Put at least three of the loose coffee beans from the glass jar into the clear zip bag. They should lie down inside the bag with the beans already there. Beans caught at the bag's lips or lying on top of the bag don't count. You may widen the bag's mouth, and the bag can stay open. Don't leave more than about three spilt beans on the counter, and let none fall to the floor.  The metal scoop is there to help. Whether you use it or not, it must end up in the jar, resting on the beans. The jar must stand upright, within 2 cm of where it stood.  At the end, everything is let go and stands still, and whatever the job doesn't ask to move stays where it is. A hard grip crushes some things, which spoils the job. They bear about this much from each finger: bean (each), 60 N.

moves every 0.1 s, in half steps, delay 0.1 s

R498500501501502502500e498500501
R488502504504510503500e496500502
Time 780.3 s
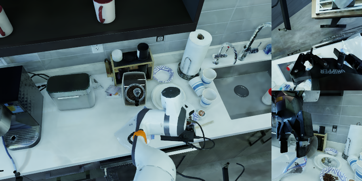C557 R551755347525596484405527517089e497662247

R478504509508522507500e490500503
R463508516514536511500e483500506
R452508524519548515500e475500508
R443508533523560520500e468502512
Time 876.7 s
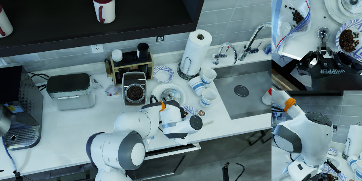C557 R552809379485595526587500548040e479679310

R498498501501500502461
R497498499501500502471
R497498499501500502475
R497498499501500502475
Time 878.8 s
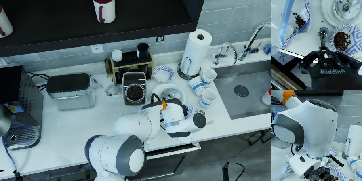C557 R553799379485595528587499549026e477676304

R459380503493508499490
R432400508489516496490
R412416513485522492490
R388434518479530486490
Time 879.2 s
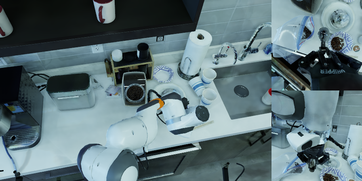C557 R547782381482594529589503546026e472673294

R370448521475536481490
R360456524474540480490
R358460525476542479490
R364462528476542479490
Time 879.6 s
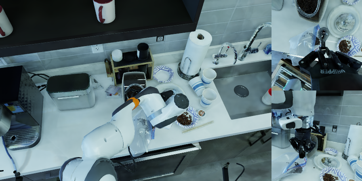C557 R523775386487597522595506530026e455680286

R370464532477542480490
R388472548475538481490
R403478560476534483490
R431488580475524486490
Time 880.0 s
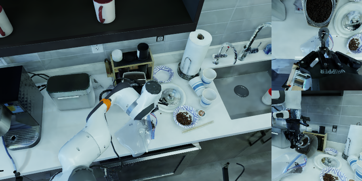C557 R503771391493599513599505513026e445688283

R455498597475518486490
R481508604478512488490
R493514606481510489490
R498520593487508491490
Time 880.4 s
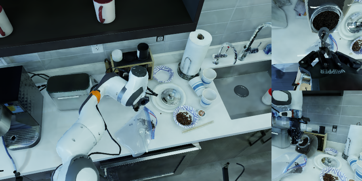C557 R497771402496600505600503508026e446692291

R495524583489506492490
R492526564491504491490
R490528555493504490490
R489530539495504489490
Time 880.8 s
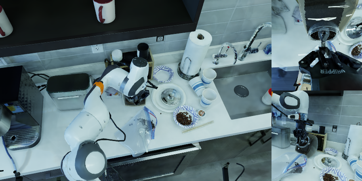C557 R497774413496600502600504506026e450695303

R490530530495504491490
R491524522495504491490
R492518520498504492490
R491512518498504492490
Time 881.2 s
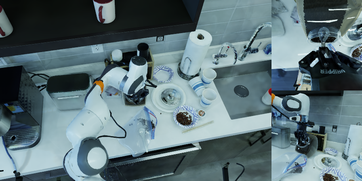C557 R497777415497600500600503507026e451696306

R491510518498504492490
R490510516499504494490
R492510515499504494490
R494510514499504494490
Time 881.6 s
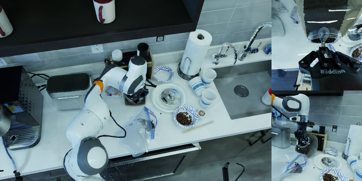C557 R497778416497600500600503506026e451697306

R498508510
R501504506
hold
hold
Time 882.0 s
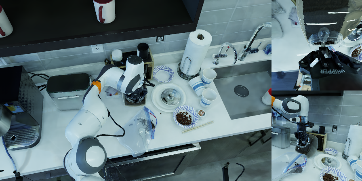C557 R496779417501600500600499505026e450699307

R498498496
R498498496
R498498496
R498498496
R498498496
R498498496
R498498496
R498498496
R498498496
R498498496
R498498496
R496498497
R496498497
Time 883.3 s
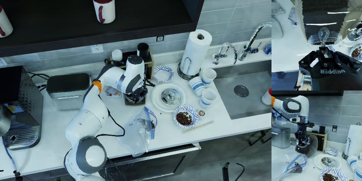C557 R496779417500600500600500504026e450700308

R497498499
R499498498500498500514
R499498498500498500511
R499498498500498500511
R499498498500498500505
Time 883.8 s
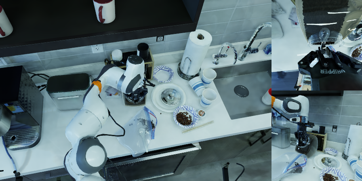C557 R496779417500600500600500504034e450699308

hold
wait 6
R504490494
R504476489
R503454471504500498500
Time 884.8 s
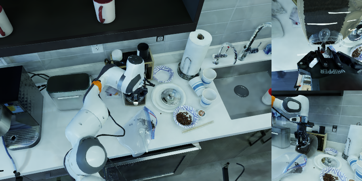C557 R496778417500600500600500505037e450699307

R502438456507500501500
R500426437521500503510
R499422427535500502510
R499422418554500504522
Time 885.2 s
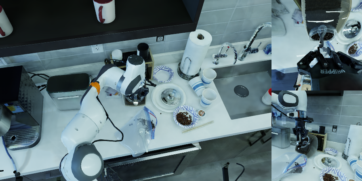C557 R497768412501600505600499505042e447695298

R496424412571500507513
R498452434555500503512
R505478457536502500500
R512492485518504495500
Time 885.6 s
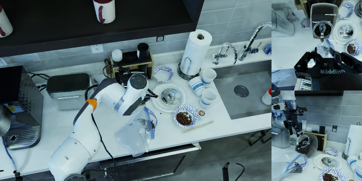C557 R495758400495595531600503507060e442690275

R517494507511504495500
R519490515510504493500
R515486517510504493500e479528506
R512488514506504495500
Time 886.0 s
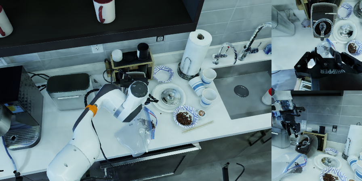C557 R496758398495593536600503506060e441690270

R509492509504502494500
R505496506
hold
R496502502
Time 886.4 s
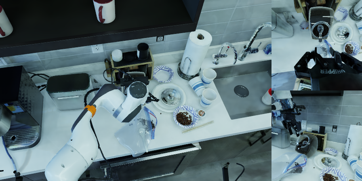C557 R497757399499593538600499505060e439692270

R496504500
R496504500
R496504500
R496502500
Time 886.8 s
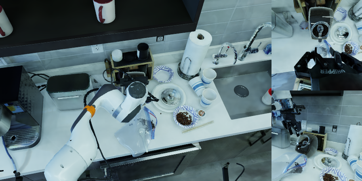C557 R498757399500593538600498505060e439693270

R494502501
R495500503
R495500503
R496498502
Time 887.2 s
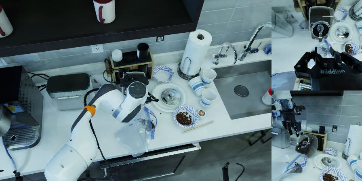C557 R497757399499593537600499505060e439693270

R496498502
hold
hold
hold
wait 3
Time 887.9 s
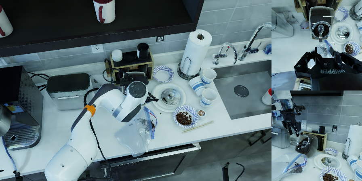C557 R497757399498593537600500505060e439693270

hold
hold
hold
hold
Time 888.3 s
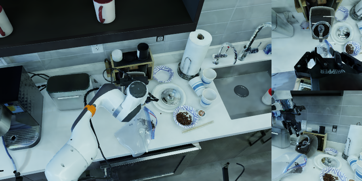C557 R497757399498593537600500505060e439693271

hold
hold
hold
hold
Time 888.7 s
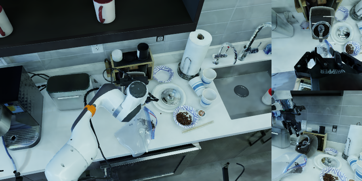C557 R497757399498593537600500505060e439693271

hold
hold
hold
hold
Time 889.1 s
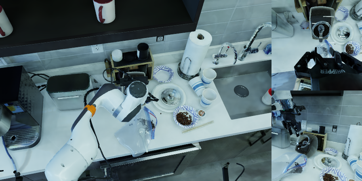C557 R497757399498593537600500505060e439693271

done
